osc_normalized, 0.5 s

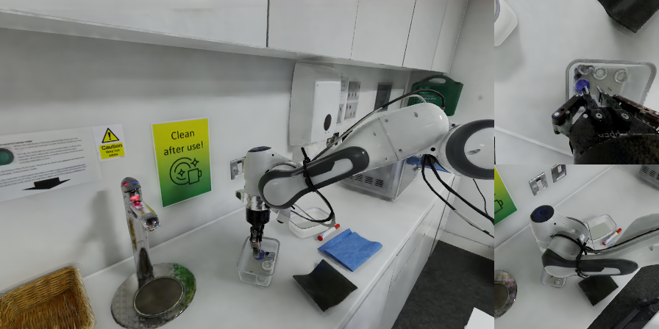R 643 231 35, -4 3 -100, -64 77 5, 22. Camera 165 658 555, 74 -59 -33, -62 -78 1

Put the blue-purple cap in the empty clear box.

[-0.003, 0.001, -0.059, -0.001, 0.002, -0.005, 0.49]
